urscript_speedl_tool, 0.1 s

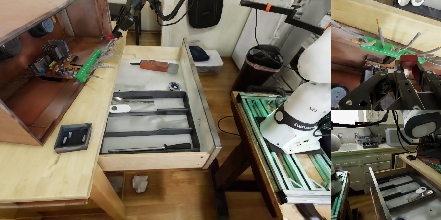R -170 268 622, -57 79 -22, 35 -1 -94, 23. Camera 414, 4 74 67, 100 -6 0

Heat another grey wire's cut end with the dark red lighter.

speedl(in_tool([-0.069, 0.120, 0.051, 0.15, -0.10, 0.17]), a=5)
rq_move(254)
